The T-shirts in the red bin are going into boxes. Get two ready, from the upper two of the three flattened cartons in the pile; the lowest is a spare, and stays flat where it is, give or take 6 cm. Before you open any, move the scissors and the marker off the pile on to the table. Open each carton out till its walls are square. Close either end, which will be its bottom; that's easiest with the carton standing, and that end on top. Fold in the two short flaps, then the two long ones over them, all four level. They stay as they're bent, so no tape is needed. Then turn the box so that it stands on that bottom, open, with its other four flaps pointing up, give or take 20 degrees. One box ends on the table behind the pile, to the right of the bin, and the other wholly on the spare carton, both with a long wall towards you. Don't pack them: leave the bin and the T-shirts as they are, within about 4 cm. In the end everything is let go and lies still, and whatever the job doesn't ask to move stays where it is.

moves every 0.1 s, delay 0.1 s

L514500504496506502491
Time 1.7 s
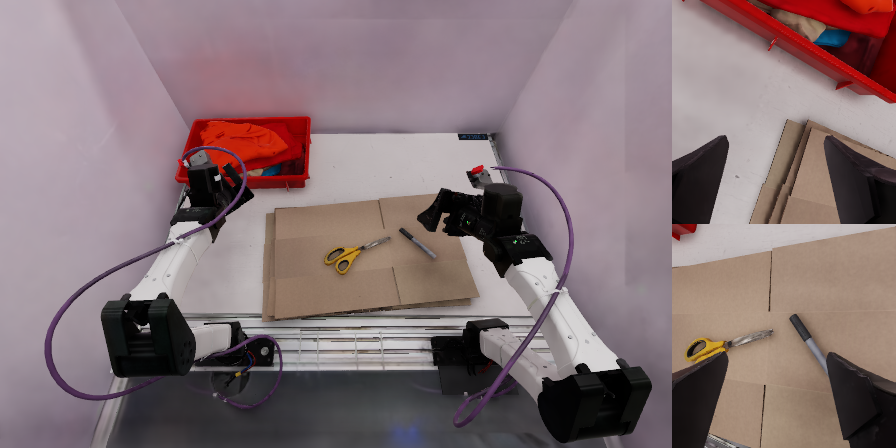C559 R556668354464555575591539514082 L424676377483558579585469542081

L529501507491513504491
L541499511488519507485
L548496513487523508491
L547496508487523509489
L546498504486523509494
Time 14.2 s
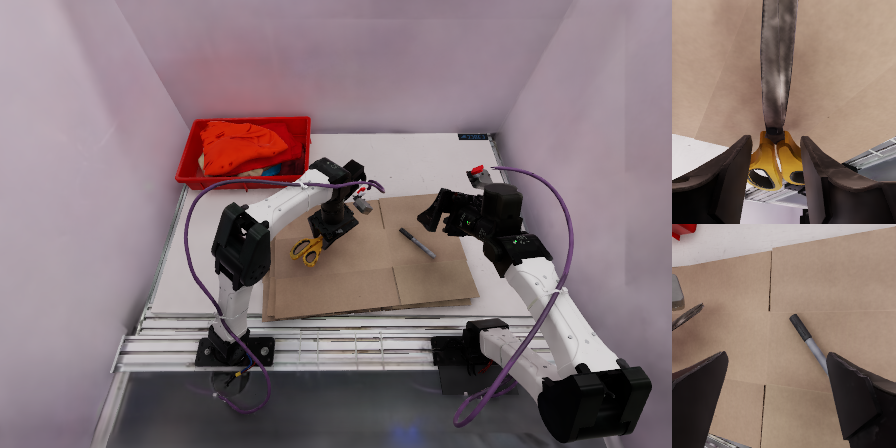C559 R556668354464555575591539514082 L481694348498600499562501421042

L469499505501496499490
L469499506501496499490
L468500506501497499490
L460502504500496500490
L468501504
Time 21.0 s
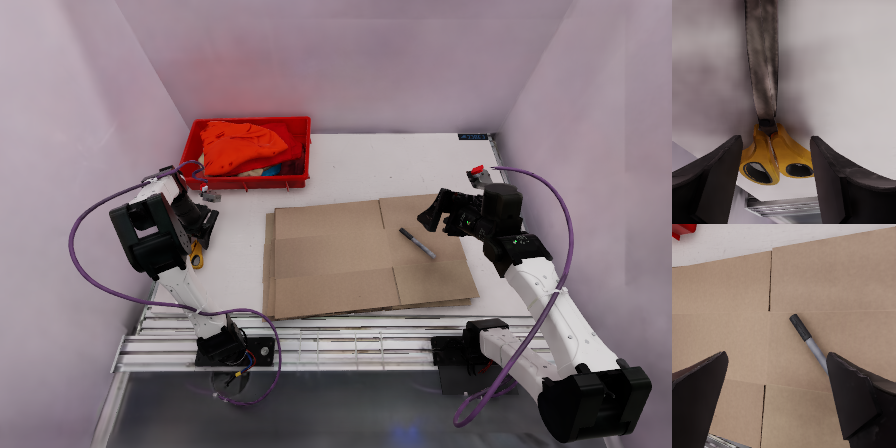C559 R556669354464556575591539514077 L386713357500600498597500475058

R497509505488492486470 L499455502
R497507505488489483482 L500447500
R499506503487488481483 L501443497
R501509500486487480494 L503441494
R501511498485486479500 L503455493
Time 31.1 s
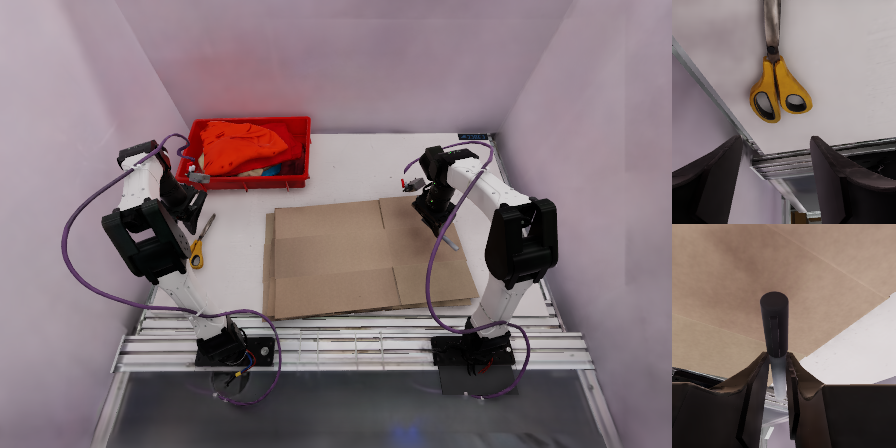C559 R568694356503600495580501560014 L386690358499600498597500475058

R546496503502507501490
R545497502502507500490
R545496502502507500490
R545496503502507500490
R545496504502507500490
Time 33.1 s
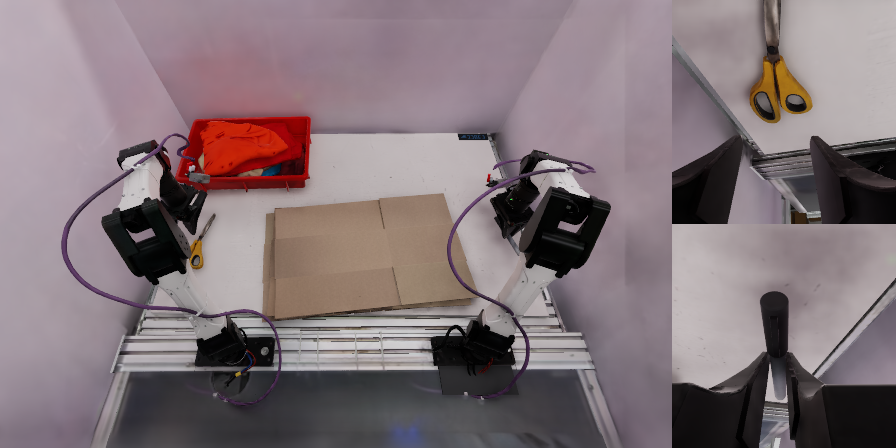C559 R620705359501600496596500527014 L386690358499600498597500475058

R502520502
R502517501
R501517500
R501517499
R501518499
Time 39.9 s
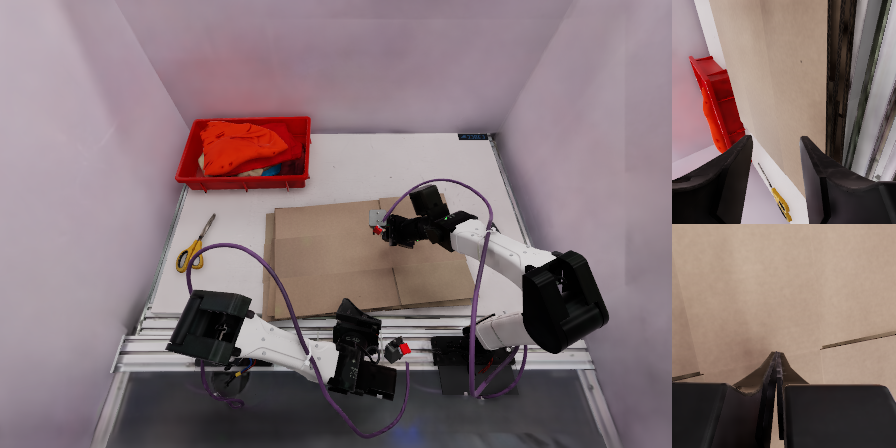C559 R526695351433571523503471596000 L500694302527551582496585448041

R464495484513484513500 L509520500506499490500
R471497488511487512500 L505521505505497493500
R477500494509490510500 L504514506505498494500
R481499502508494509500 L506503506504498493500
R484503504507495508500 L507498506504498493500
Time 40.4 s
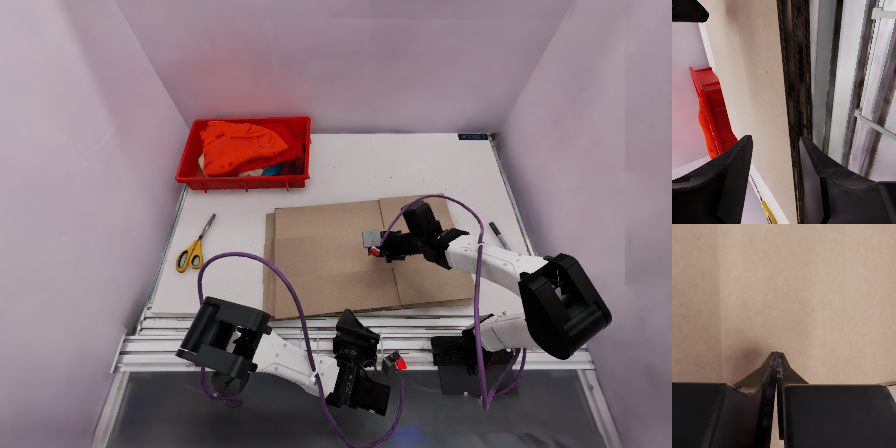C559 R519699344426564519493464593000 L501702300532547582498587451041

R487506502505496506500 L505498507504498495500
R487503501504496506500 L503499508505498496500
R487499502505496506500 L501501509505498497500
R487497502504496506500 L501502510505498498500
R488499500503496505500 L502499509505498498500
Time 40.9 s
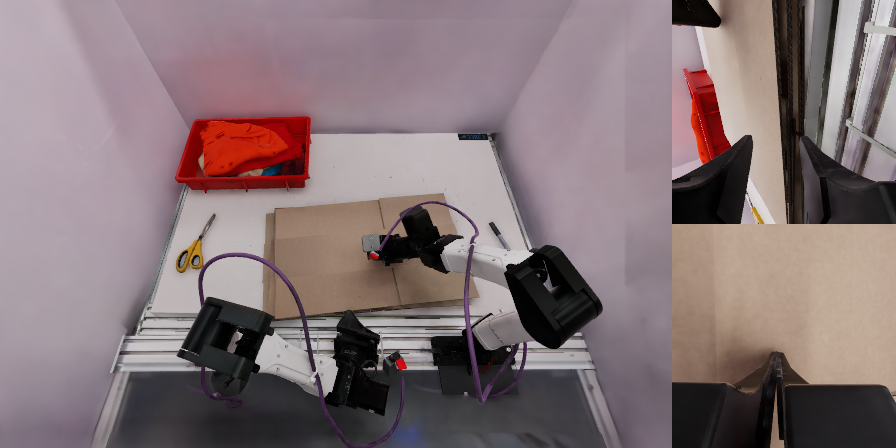C559 R519704345424562520493461592000 L502704299534546582502587450041

R490502499502496504500 L502496508505498498500
R491505498502497503500 L502494508505498498500
R493505496501497503500 L501494508505498499500
R494505495500497502500 L501494508505498499500
R495505495 L501494508505498499500
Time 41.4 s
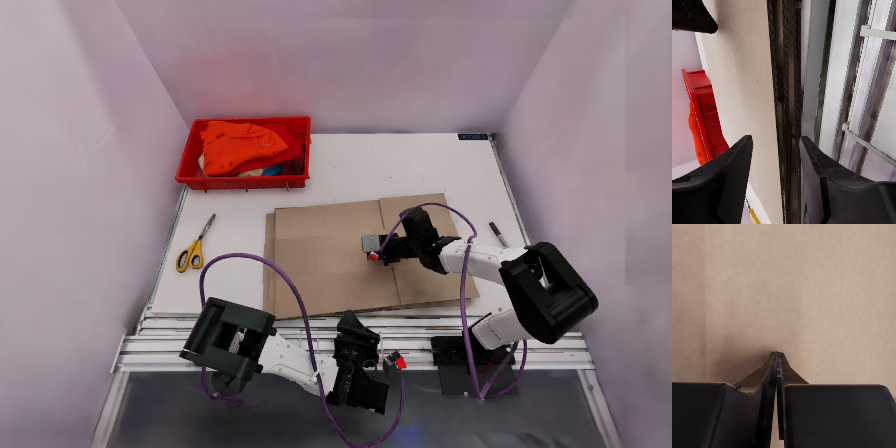C559 R517704347422559522493457590000 L502705300534546582503587450041

R495505494 L501495507504498499500
R496506494 L501496504503499499500
R496506494 L501497502
R497505494
R498505493
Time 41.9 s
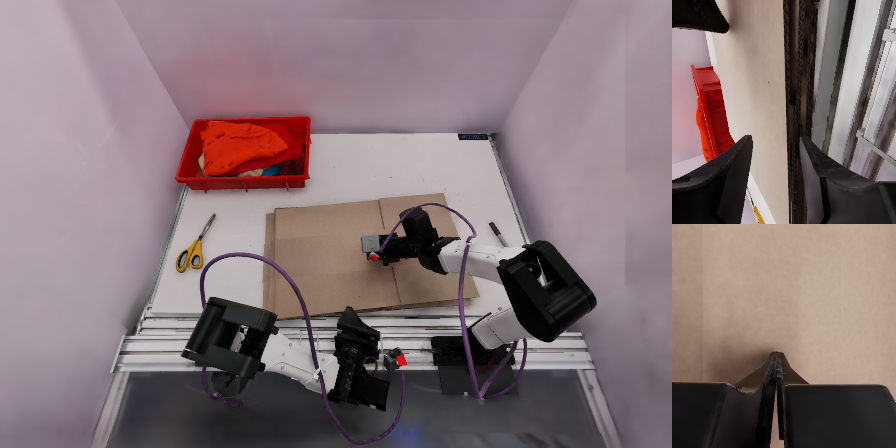C559 R516704347421557521493456590000 L502703302533542585504589454041

R499505493497499499500
R499505493497499499500
R499505493497499499500
R499505493497499499500
R500505493497499499500
R500505493497499499500
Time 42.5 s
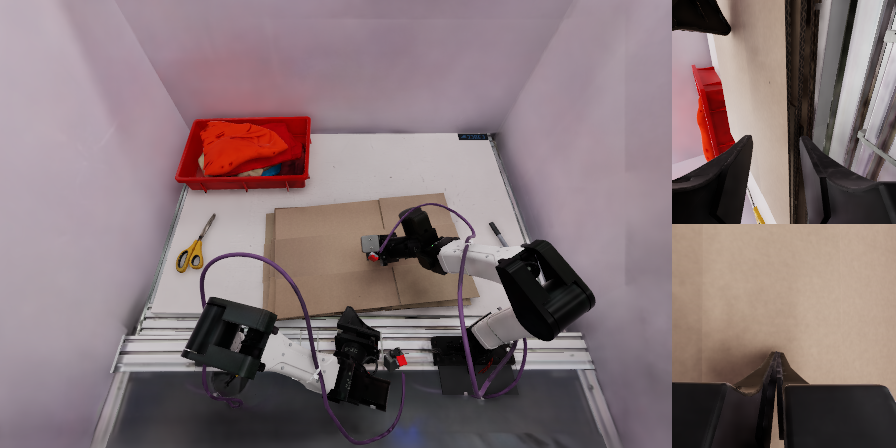C559 R516704347421557521492456589000 L503703302533542585504589454041

R501505493497500499500
R501505493497500499500
R501507494497500499500 L500502504
R501509494497500499500 L500503510
R501509494497500498500 L499503513
R501509494496500498500 L498502514
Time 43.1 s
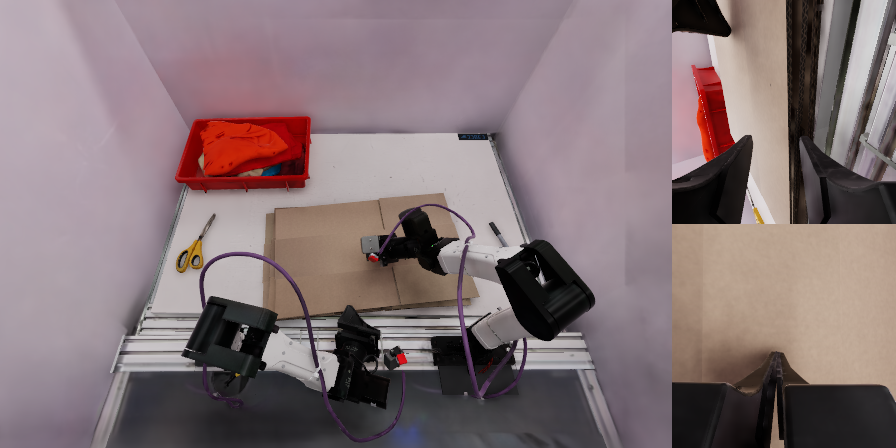C559 R515704347420556522492455589000 L502704304532542585504589455041

R502509494496500498500 L501499511
R502509493496500498500 L503497509
R503509493496500498500 L503491508498501498500
R503509493495500498500 L502486507
R503509493495500498500 L502481507499499497500
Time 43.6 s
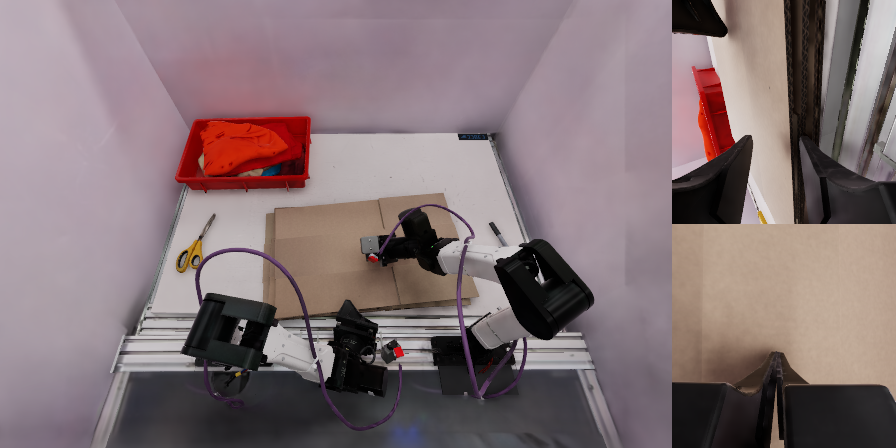C559 R515704347420556522492454589000 L502705307532543584501589454041

R503509493495500498500 L502477507500499497500
R503509492495500498500 L501473508501498497500
R503509492495500498500 L501471508502498497500
R503509492495500497500 L507481504503499497500
R504509492495500497500 L512492500503499498500
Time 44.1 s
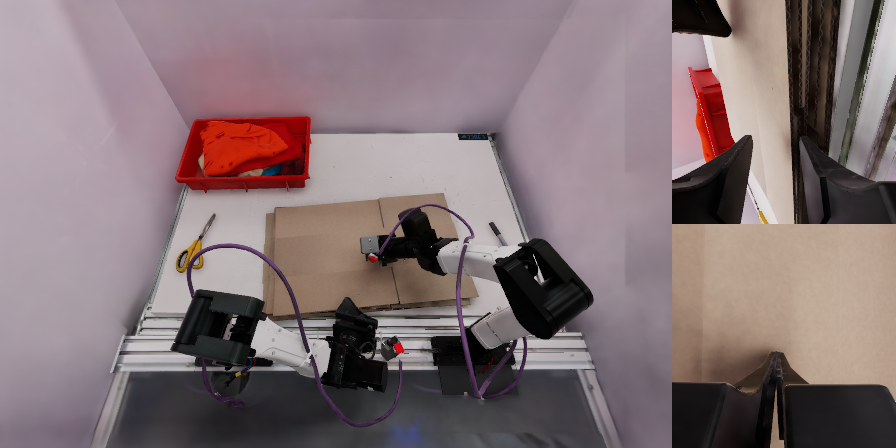C559 R515704347420556522492454588000 L501702308532545583502587452041

R504509492495500497500 L525498499503503496500
R503508493495500498500 L537500499503506494500
R503508493495500498500 L547499500502510491500
R503508493495500498500 L554496502501513489500
R503507493495500498500 L543493509500510490500
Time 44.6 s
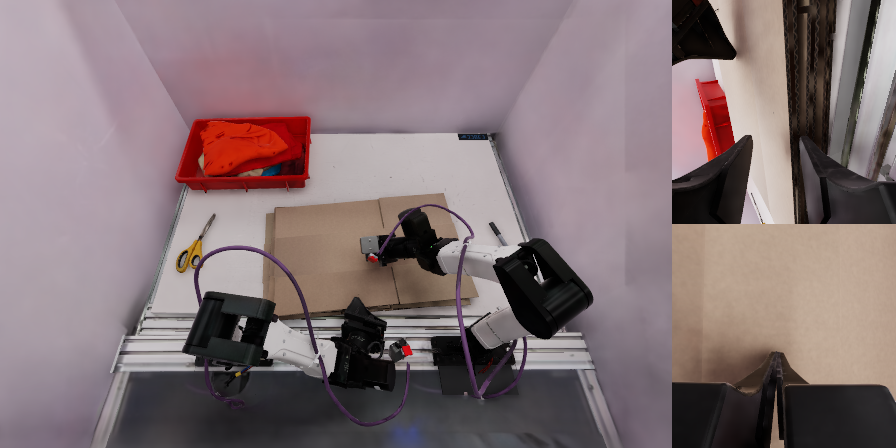C559 R515704347420556522492454588000 L509703308537543583501589454041

R504508493495500498500 L531492515499508491500
R504508492495501498500 L519486518499504492500
R504508492494501498500 L511481521500502494500
R504508492494501498500 L506473519501500495500
R504508492494501498500 L503467518501499495500
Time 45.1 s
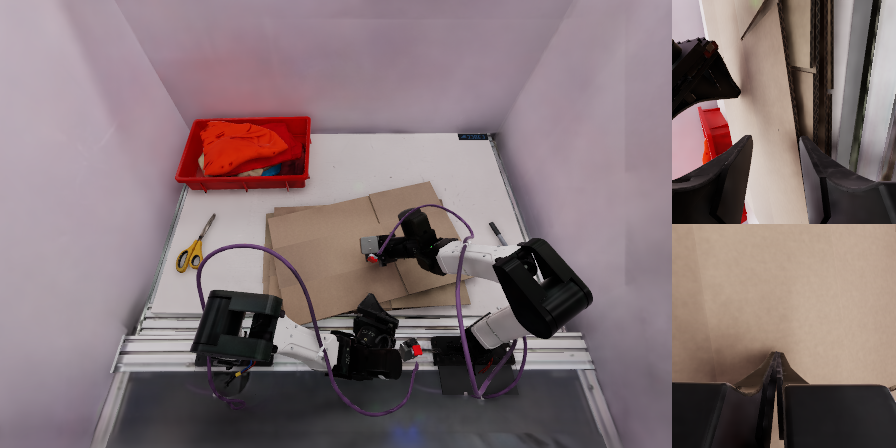C559 R515704348420556522492453588000 L517704310546543578499588452041

R503507491494500498500 L501466517502497495500
R503507491494500498500 L500473519503497495489
R503508491494500498500 L499481520503496496489
R503507491494500498500 L499488521503496497477
R503507491494500498500 L498491521503495496483
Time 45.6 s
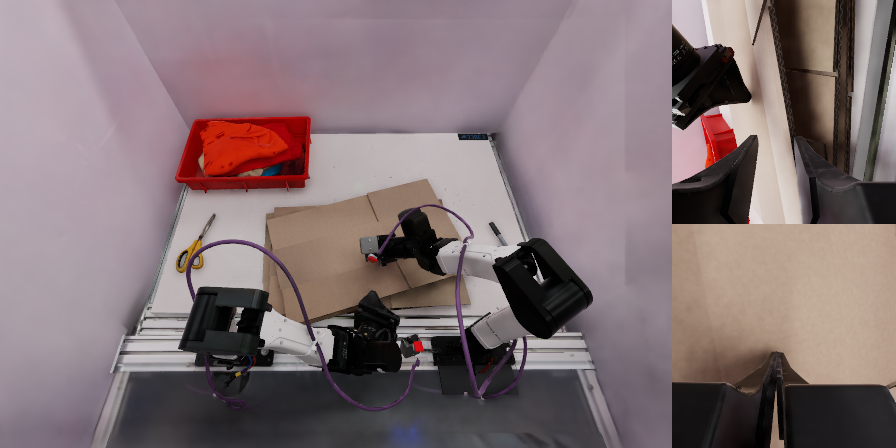C559 R515704348420556523492453588000 L518699312549543576499587451030

R503507491494500498500 L497494521503495497488
R503507491494500499500 L495497522503495497500
R503507492495500499500 L495500522503495498500
R503507492495500499500 L494501521503495499500
R503507492495500499500 L493501520502494499484
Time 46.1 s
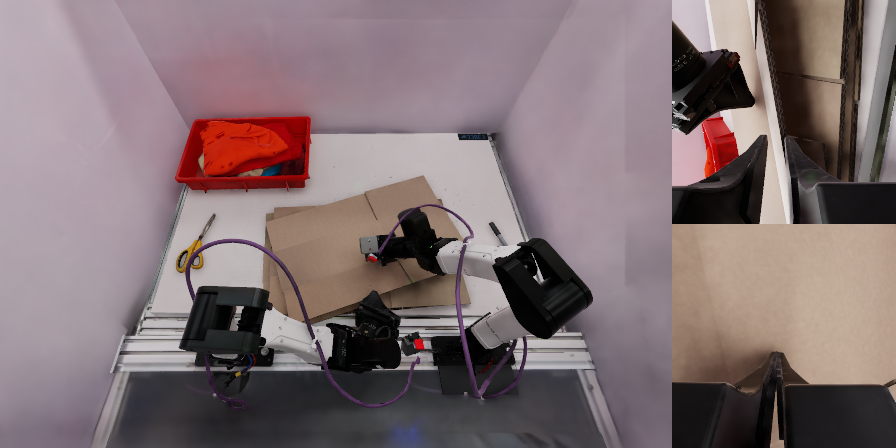C559 R515704348420556523492453588000 L519699313551541576502587452017

R503507492495500499500 L492502519502494500484
R503507492495500499500 L492502519502494501490
R503507492495500499500 L492502518502494501500
R503507492495500499500 L491502518502495501500
R503507492495500499500 L491503518502495502500
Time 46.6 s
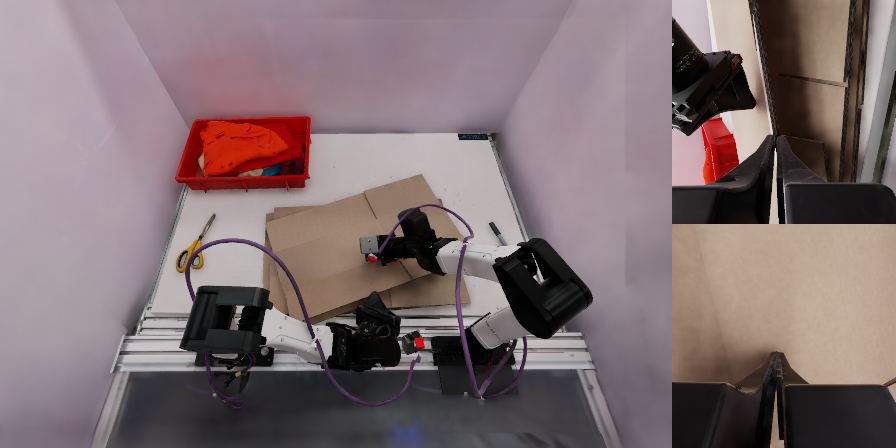C559 R515704348420556523492453588000 L520698313551540576503587451004

R503507492495500499500 L491503518502495502497
R503507492495500499500 L491503517502495502497
R503507492495500499500 L491503517502495502497
R503507492495500499500 L491503517502495502497
R503507492495500499500 L491503517502495502497
R503507492495500499500 L491503517502495502497
R503507492495500499500 L491503517502495502497
R503507492495500499500 L491503517502495502497
R503507492495500499500 L491503517502495503497
R503507492495500499500 L491503517502495503497
R503507492495500499500 L491503517502495503497
R503507492495500499500 L491503517502495503497
R503507492495500499500 L491503517502495503497
R503507492495500499500 L496502507501497501537
R503507492495500499500 L501500498500500500537
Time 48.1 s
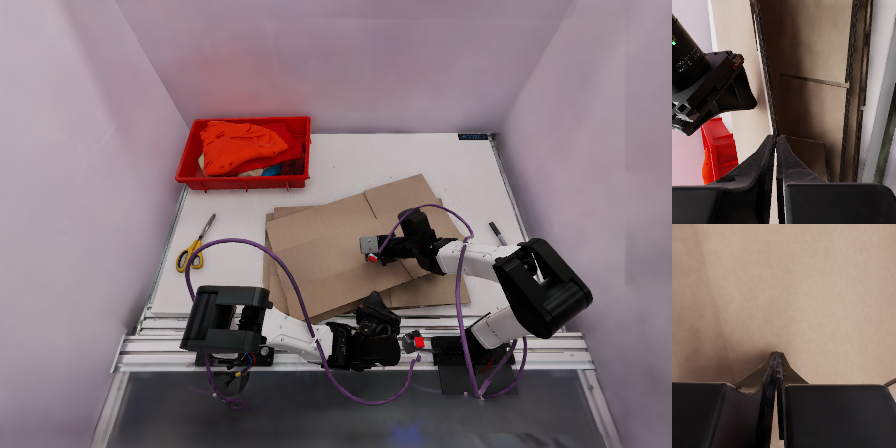C559 R515704348420556522492453588000 L520698314551540576504587451008

R503507492495500499500 L501500498500500500532
R503507492495500499500 L503500495
R503507492495500499500 L499501495501494498500
R503507492495500499500 L495501495502486497500
R503507492495500499500 L489501495502482497500
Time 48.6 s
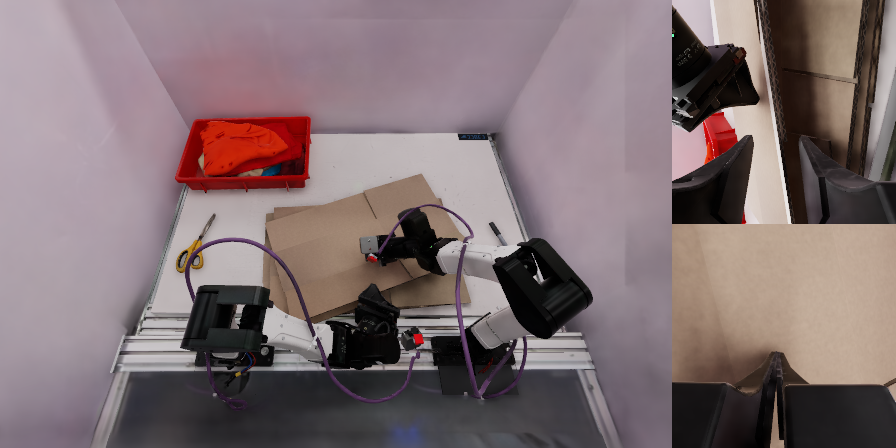C559 R515704348420556522492453588000 L518699315546539580505588454040

R503507492495500499500 L484499496501481497500
R503507492495500499500 L477497502500485498500
R503507492495500499500 L475497506499488499500
R503507492495500499500 L479494510499492499500
R503507492495500499500 L485489513499495498500
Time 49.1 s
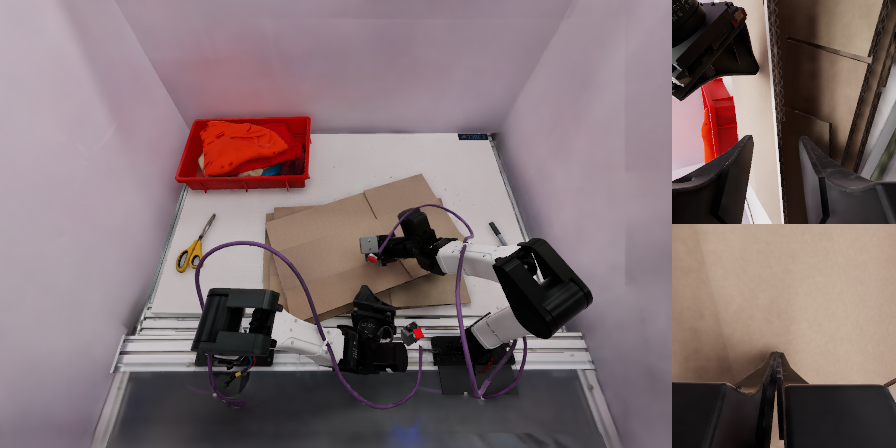C559 R515704348420556522492453588000 L512700315532538586511589456040

R503507492495500499500 L489482513500497497500
R503507492495500499500 L493478509500498497500
R503507492495500499500 L497477504
R503507492495500499500 L498477502
R503507492495500499500 L506482499
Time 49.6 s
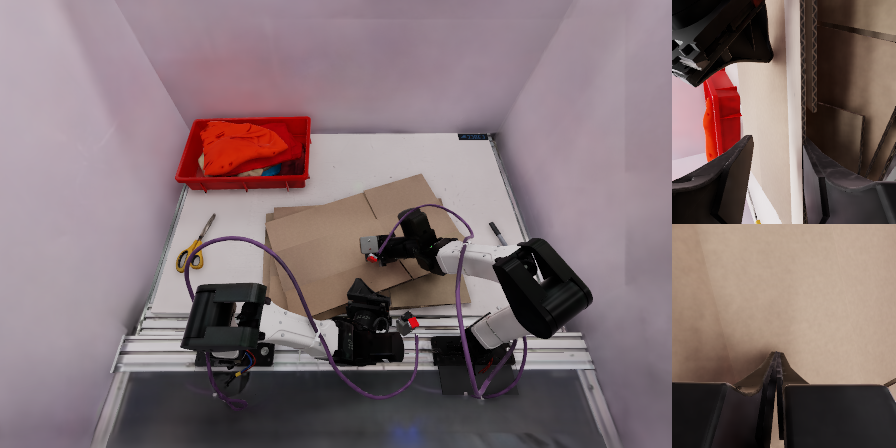C559 R515704348420556522492453588000 L509695319530538588514589457040

R503507492495500499500 L513485495499499499500
R503507492495500499500 L523489497
R503507492495500499500 L530493500499498498500
R503507492495500499500 L529499504
R503507492495500499500 L525501506499498500500
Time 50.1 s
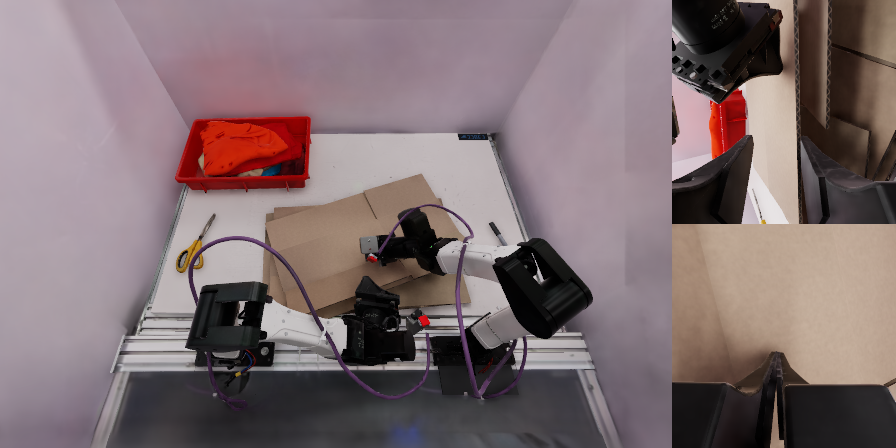C559 R515704348420556522492453588000 L515692318529538588514589457040

R503507492495500499500 L520499507
R503507492495500499500 L514498505
R503507492495500499500 L513498503499499500500
R503507492495500499500 L512499502
R503507492495500499500 L514499503
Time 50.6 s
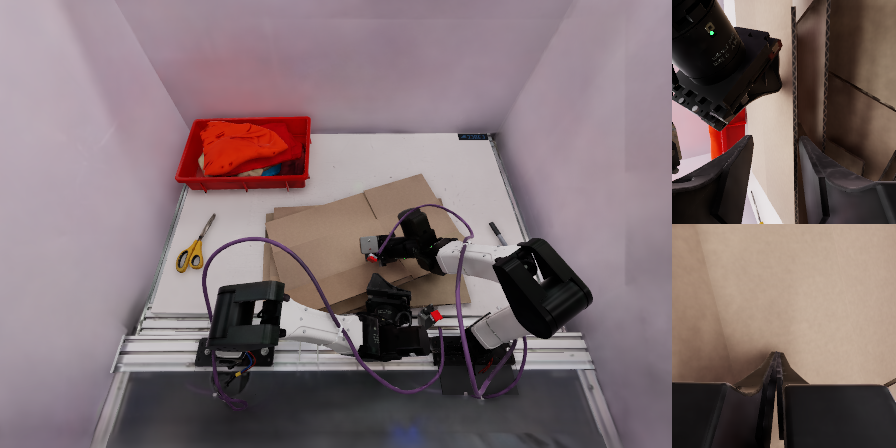C559 R515704348420556522492453588000 L521692320527538588515589457040

R503507492495500499500 L512499503
R503507492495500499500 L512499503
R503507492495500499500 L513499503
R503507492495500499500 L512499502
R503507492495500499500 L509499501
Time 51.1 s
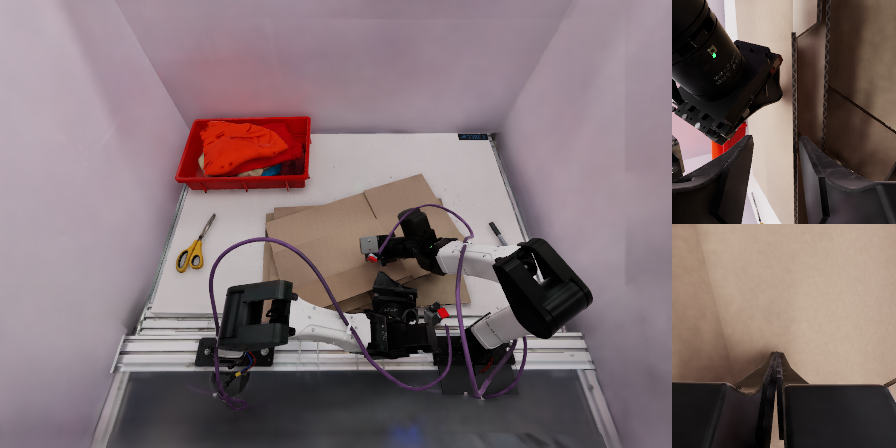C559 R515704348420556522492453588000 L524692322526538589515589457040

R503507492495500499500 L506499500
R503507492495500499500 L506499500
R503507492495500499500 L506499500
R503507492495500499500 L506499500
R503507492495500499500 L505500499
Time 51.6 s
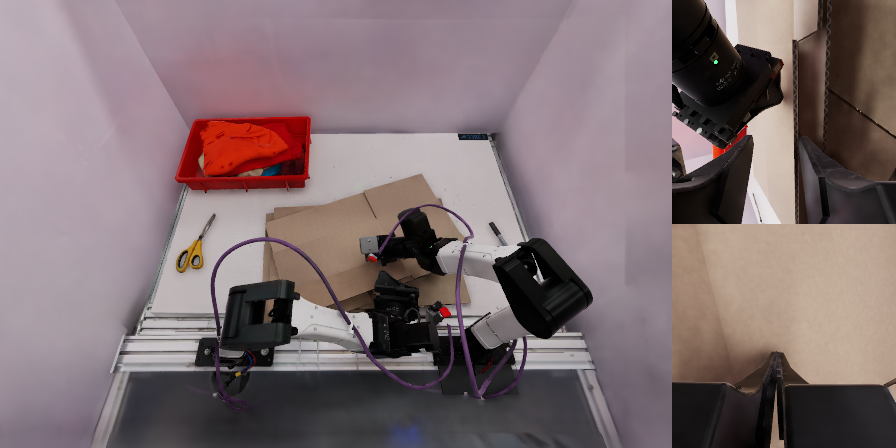C559 R515704348420556522492453588000 L525692322526538589515589458040

R503507492495500499500 L503501499
R503507492495500499500 L501503499
R503507492495500499500 L501502499
R503507492495500499500
R503507492495500499500
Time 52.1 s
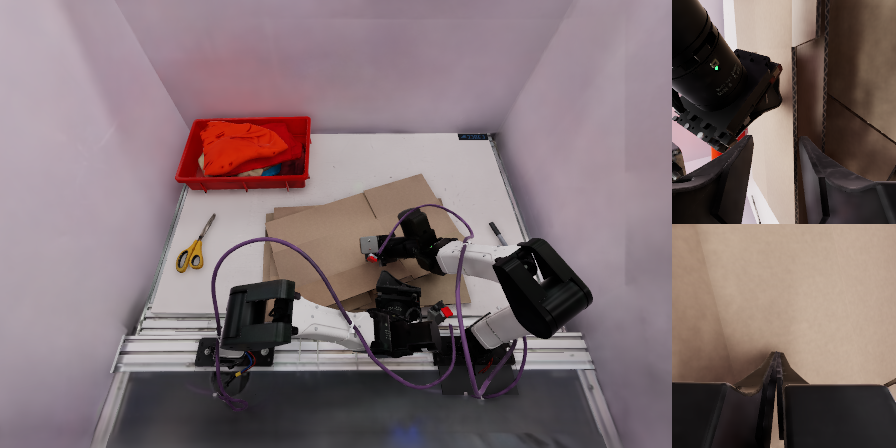C559 R515704348420556522492453588000 L526692322527539588515589456040

R503507492495500499500
R503507492495500499500
R503507492495500499500 L499508500
R503507492495500499500 L499516500
R503507492495500499500 L499523499
R503507492495500499500 L498527498
R503507492495500499500 L497527496
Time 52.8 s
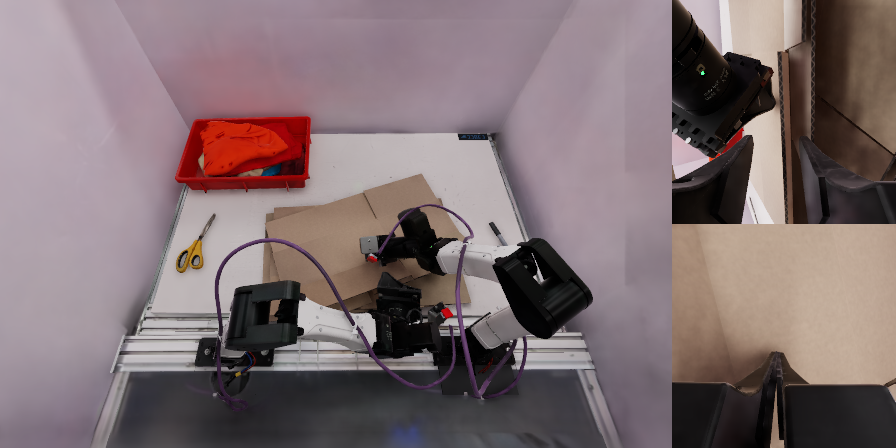C559 R515704348420556522492453588000 L527695322527539588514589456040

R503507492495500499500 L497525495
R503507492495500498500 L497518495
R503507493495500498500 L497512496
R504507493495500498500 L494504502500499498488
R504507493495500498500 L493499506500499498488
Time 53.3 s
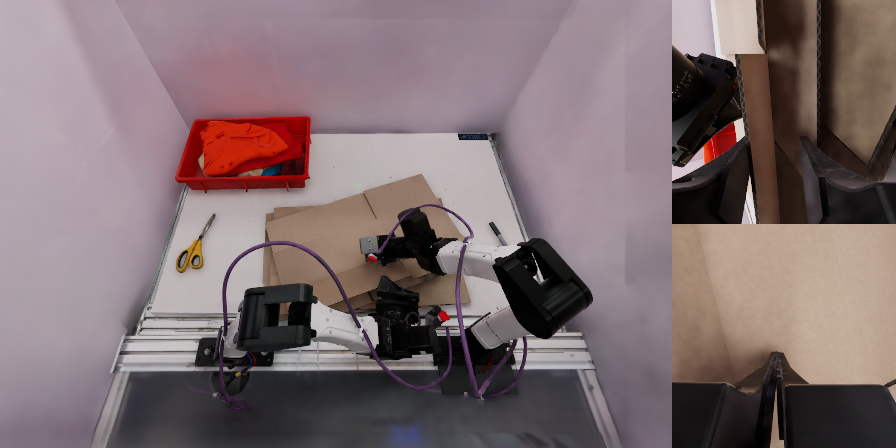C559 R515704348420556522492454588000 L527701322526540588513589456038

R504507493495500498500 L491495511500499498478
R504507493495500498500 L490492514500499498486
R503507493495500498500 L491491511500500498475
R503507493495500499500 L494490506500500497484
R504507493495500499500 L498489500500501496491
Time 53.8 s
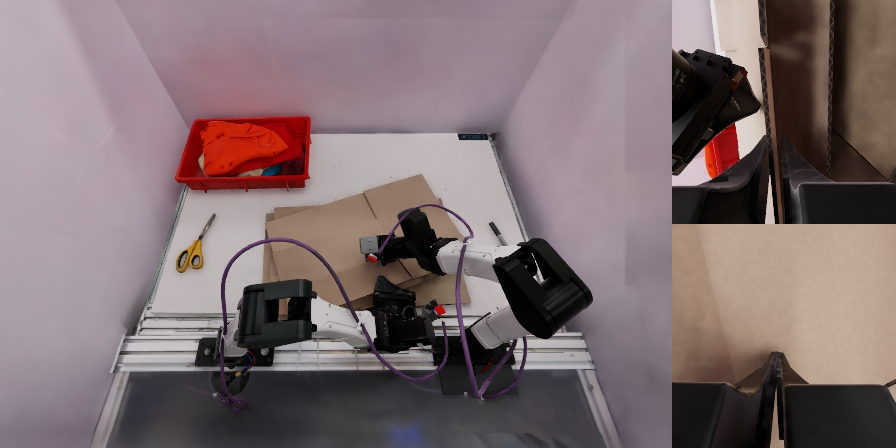C559 R515704348420556522492454588000 L524702326524540589513589457006

R504507493495500498500 L499493497499502497500
R504507493495500498500 L499493497499502497500
R503507493495500499500 L499493497499502497500
R504507493495500498500 L499493497499502498498
R504507493495501498500 L499494498
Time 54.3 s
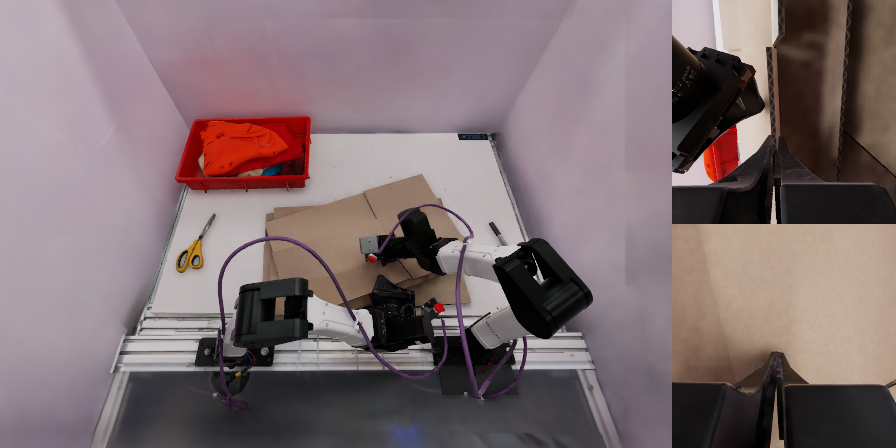C559 R515704347420556522492454588000 L524701326525540588515589456002

R504507494496501498500 L500495499
R504507494496501498500 L500496499
R504507494496501498500 L500496500
R504507494496501498500 L500496500
R504507494496501498500 L500496500
R504507494496501498500 L500496500
R504507494496501498500 L500496500
R504507494496501498500 L500496500
R504507494496501498500 L500497500
R504507494496501498500 L500497500
R504507494496501498500 L501497500
R505492494496501498500 L500497500
R506477494496501498500 L501497500
R506465495496501498500 L500497500
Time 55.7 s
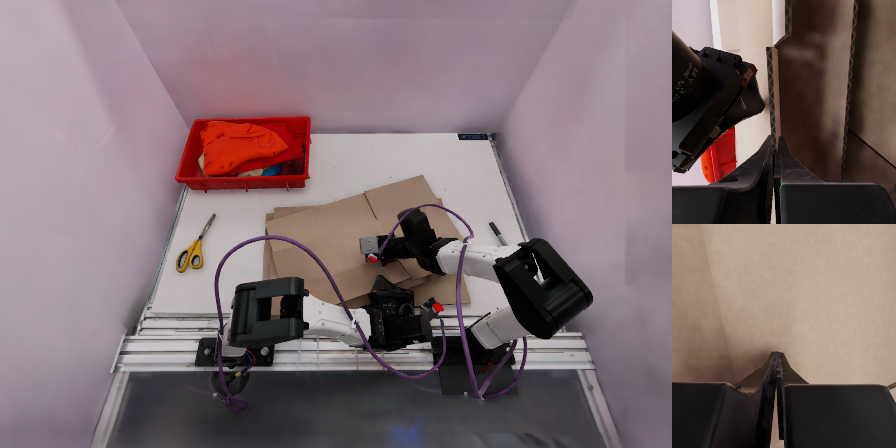C559 R515704346421558519490457590000 L524700325527541587514588455002

R513462499 L499484504495499501499
R518459508504501503500 L498470509489497503499
R514460517509501505500 L498472507488497503499
R517462520511501505500 L482478509487499501499
R519467521512501503500 L463488509487501501499
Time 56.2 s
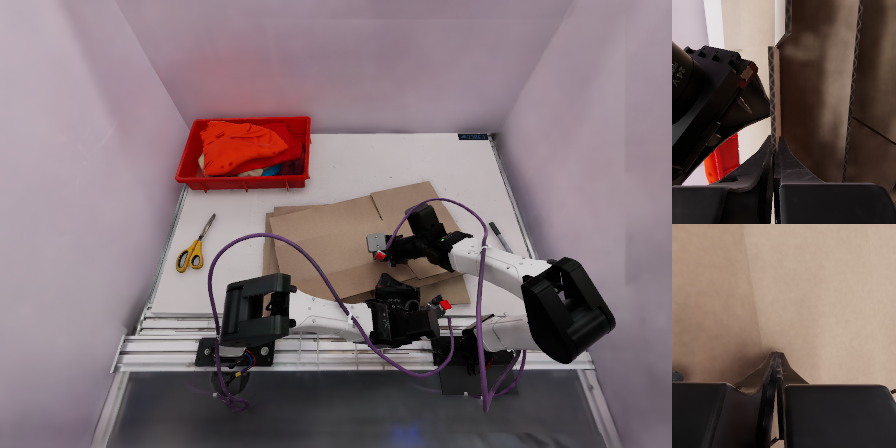C559 R520698340422562512489468594000 L526693325528548583512584448002

R521471521512502502500 L457495508488502502499
R522470521514503502500 L450498510488502503499
R521469518516503501500 L449501511488502503499
R518472516516503501500 L451506512489501504499
R517470514517503501500 L449506513488501504499
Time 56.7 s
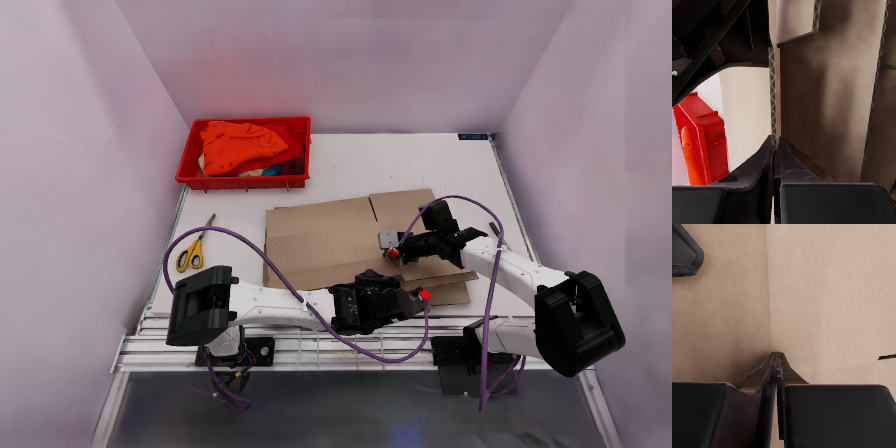C559 R527694338421561511489469594000 L512686325538559571509574433002

R518470515518504501500 L450508511487502504499
R519473517518505501500 L453512508487502504499
R508471518522504502500 L456512503484504502499
R497470517526504503500 L460514499482507501499
R492470518526504503500 L465517496482507501499
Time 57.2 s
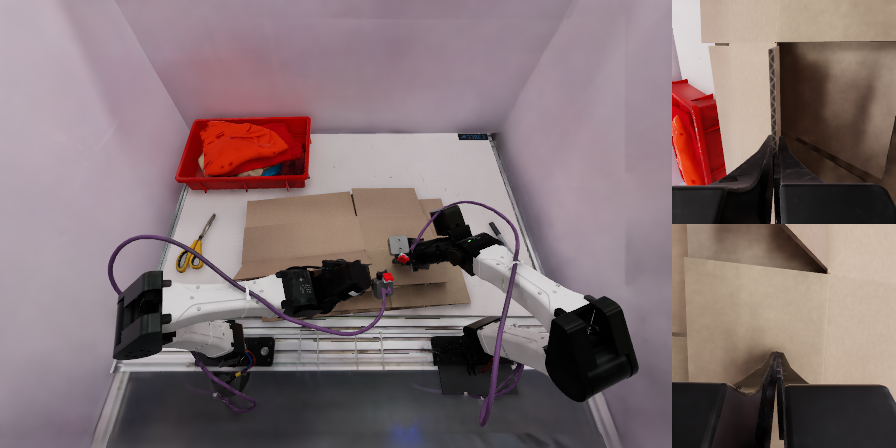C559 R532694332423563512490471595000 L494682330540565564507567426002

R488467520528505504500 L463517495480508501499
R486463525529507506500 L464517494479509501499
R486462528528508507500 L468519493479509501499
R479460521531510506500 L471522492477509500499
R471457516534512506500 L476525491475509499499
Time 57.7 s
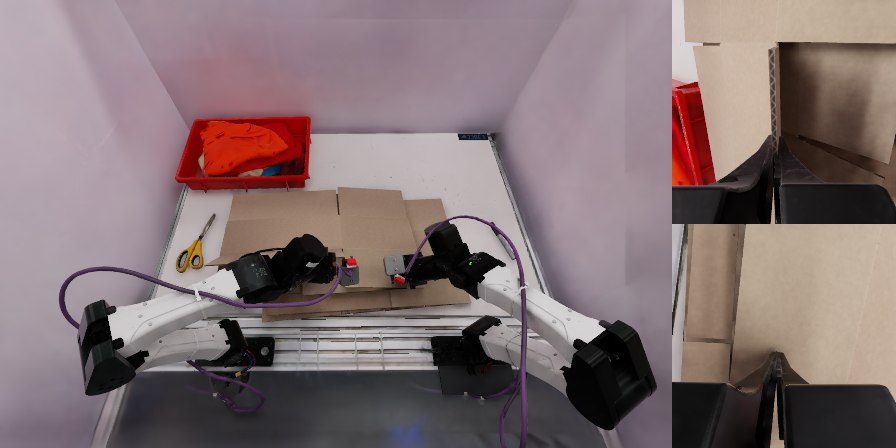C559 R529696325426566515488464593000 L478680333545572553504558419002

R469456514534512507500 L482528490474509498499
R467453516535516508500 L490531491472507496499
R465451519535521509500 L499533491471506494499
R463451518534522509500 L504533492471505493499
R460451514532523510500 L507527491476504494499
